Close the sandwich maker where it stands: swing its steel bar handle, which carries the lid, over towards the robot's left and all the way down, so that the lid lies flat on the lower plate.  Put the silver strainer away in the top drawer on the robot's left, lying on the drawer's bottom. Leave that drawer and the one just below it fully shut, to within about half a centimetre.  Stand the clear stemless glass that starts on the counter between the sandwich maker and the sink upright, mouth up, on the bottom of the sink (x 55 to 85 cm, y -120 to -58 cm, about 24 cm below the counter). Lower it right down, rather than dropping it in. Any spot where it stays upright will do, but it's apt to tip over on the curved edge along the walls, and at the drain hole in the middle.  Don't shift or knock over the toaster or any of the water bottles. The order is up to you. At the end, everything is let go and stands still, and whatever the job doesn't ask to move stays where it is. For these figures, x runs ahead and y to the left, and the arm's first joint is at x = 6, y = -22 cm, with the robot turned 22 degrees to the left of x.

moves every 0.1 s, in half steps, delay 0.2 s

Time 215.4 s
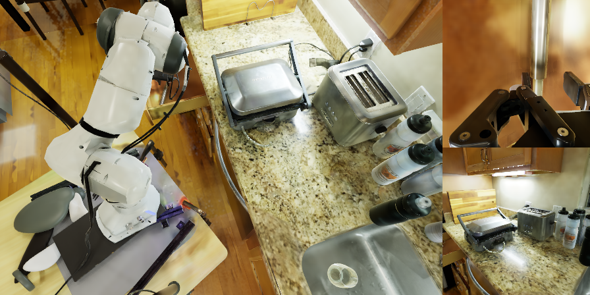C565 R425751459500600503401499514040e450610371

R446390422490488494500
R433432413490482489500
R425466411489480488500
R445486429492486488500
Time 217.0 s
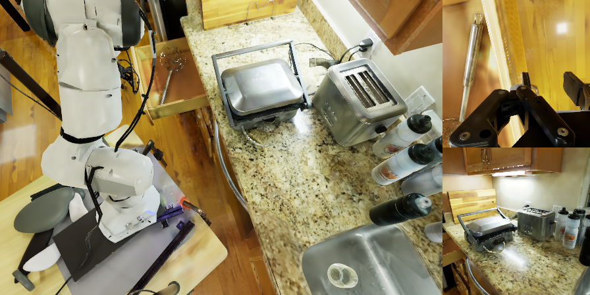C565 R389731435519598504403519485040e430587363

R526572498501488484500
R538558512503488485500
R543544518503488485500
R551528525503490485500
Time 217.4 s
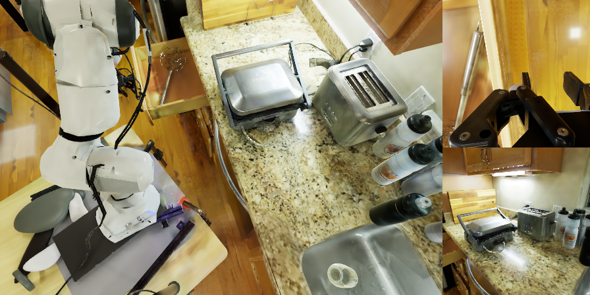C565 R392740431527596506406527478040e426591366

R563518531504490482500
R586514536507494474500
R604512541509496469500
R606512540508498467500
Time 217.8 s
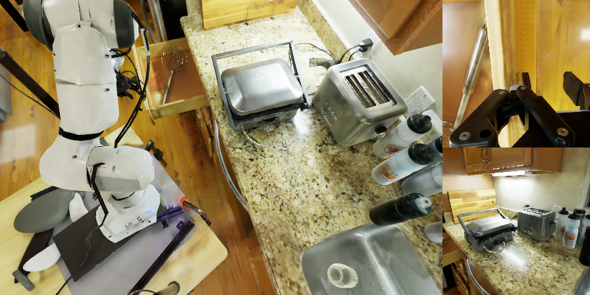C565 R397744433532594510410534474039e424593367

R611512542508500464500
R611512542508502464500
R614510542509502461500
R587510534506502472500
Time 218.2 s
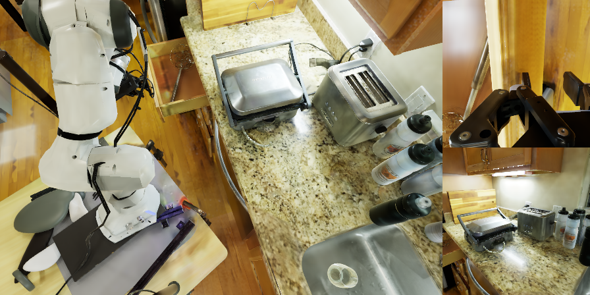C565 R412745438546588515416548474039e422595368

R587516534506502472500
R590522535506500472500
R600528536506500468500
R580526529504502473500
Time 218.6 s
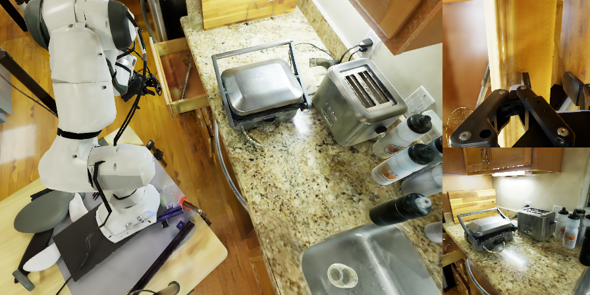C565 R422746441555582518422558476039e421597369

R583534529504502473500
R588538531506502472500
R598542533507502470500
R581536526505502475500
